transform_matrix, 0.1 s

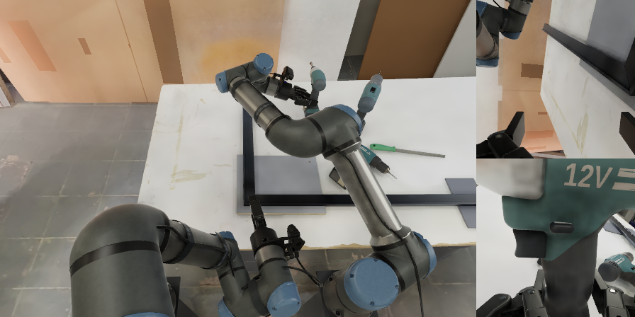R 741 -314 136, -19 -95 -26, -95 10 30, 44. L 235 -22 189, 93 15 -33, -31 -15 -94, 88. Camera -142 26 997, 57 -1 -82, -3 -100 -2
right matrix: 0.255 -0.949 -0.187 0.741 -0.305 0.104 -0.946 -0.314 0.917 0.298 -0.263 0.136; gripper: 0.044
left matrix: 0.188 -0.309 0.932 0.235 -0.978 -0.145 0.150 -0.022 0.089 -0.940 -0.330 0.189; gripper: 0.088

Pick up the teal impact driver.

right matrix: 0.251 -0.950 -0.187 0.742 -0.304 0.106 -0.947 -0.314 0.919 0.295 -0.263 0.138; gripper: 0.005
left matrix: 0.189 -0.308 0.933 0.235 -0.978 -0.146 0.149 -0.022 0.091 -0.940 -0.328 0.189
